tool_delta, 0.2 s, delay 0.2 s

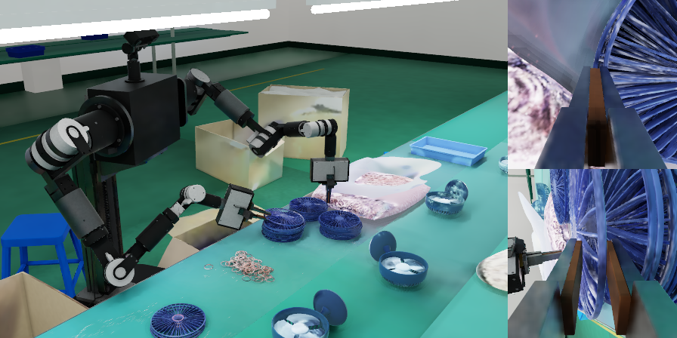R 44 797 1703, 90 37 24, -36 93 -9, 13. L 286 817 1891, 1 100 0, -100 1 -4, 0. Camera 879, 0 34 94, 100 0 0

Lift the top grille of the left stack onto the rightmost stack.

R498511482496500500503 L499492510500500500500
